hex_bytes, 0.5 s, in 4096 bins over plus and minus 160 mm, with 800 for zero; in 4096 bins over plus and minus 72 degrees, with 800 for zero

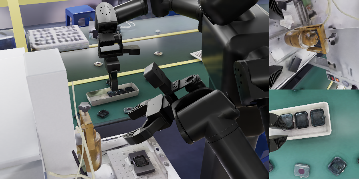R -93 708 1195, 3 100 -1, 28 -1 -96, 12. L -31 534 677, -81 58 12, 14 -1 99, 94. Camera 765, 0 51 86, 100 0 0

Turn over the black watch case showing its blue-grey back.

8B69CD78E7499FEB85707800800800800800800000
